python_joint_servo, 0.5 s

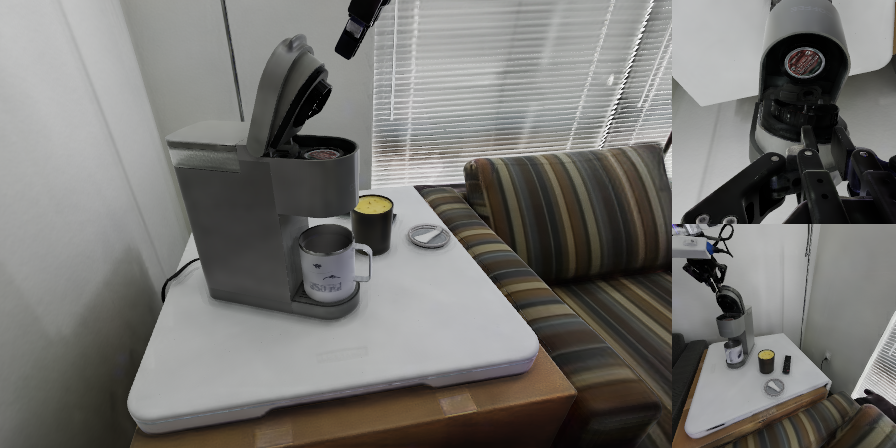R joints -9 6 21 -121 23 154 -44, 655 159 404, 43 29 -86, -59 81 -2, 19. Camera 325 479 434, 65 -57 -51, -67 -74 -4
arm.servo_j([-0.149, 0.103, 0.366, -2.107, 0.397, 2.682, -0.773])
arm.gripper.move(0.019)

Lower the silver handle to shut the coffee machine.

arm.servo_j([-0.131, 0.155, 0.340, -1.950, 0.267, 2.493, -0.681])
arm.gripper.move(0.015)
